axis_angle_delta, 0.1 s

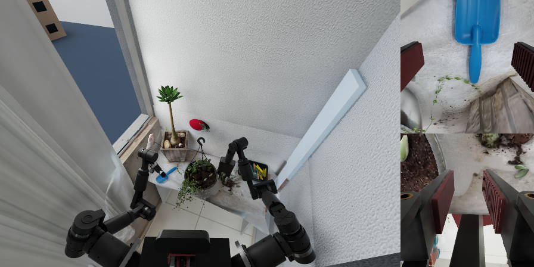R 468 -201 149, 0 8 -100, -31 -95 -8, 29. L 527 252 110, 19 -13 -97, 71 70 5, 83. Camera -128 -46 1254, 68 0 -73, 1 -100 1

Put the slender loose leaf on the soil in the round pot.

right position: -0.3 -1.8 -1.3; rotation: -0.13 0.01 0.99 4.1; gripper: 3.0
left position: 0.0 0.0 0.0; gripper: 8.6
